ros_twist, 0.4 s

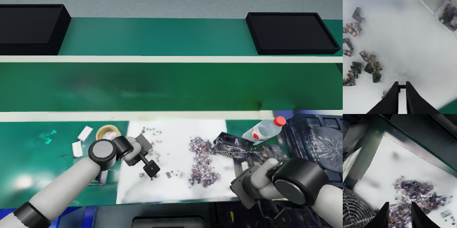R 378 -222 122, 0 0 -100, -55 83 0, 22. L 501 114 27, 0 0 -100, -66 75 0, 7. Camera 377 3 666, 43 -3 -90, -2 -100 2

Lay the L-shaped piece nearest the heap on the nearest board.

right_twist: {linear: {x: 0.000, y: 0.000, z: 0.000}, angular: {x: 0.00, y: 0.00, z: 0.00}}
right_gripper: {position: 0.023}
left_twist: {linear: {x: -0.040, y: -0.009, z: 0.021}, angular: {x: 0.00, y: 0.00, z: 0.00}}
left_gripper: {position: 0.002}
